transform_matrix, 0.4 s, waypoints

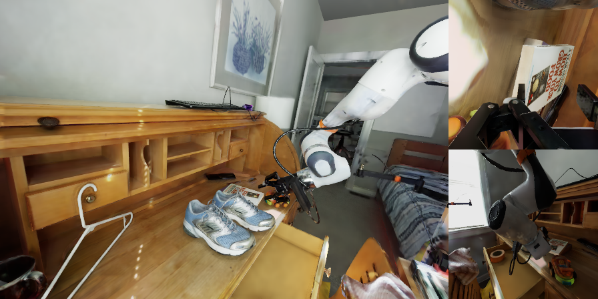R 590 -263 219, 82 14 -55, 51 25 82, 60. Camera 371 475 592, 50 -83 -25, -84 -54 10
matrix: -0.253 0.509 0.823 0.590 0.958 0.253 0.138 -0.263 -0.138 0.823 -0.551 0.219; gripper: 0.060

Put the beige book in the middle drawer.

matrix: -0.126 0.526 0.841 0.577 0.992 0.070 0.105 -0.258 -0.004 0.848 -0.530 0.184
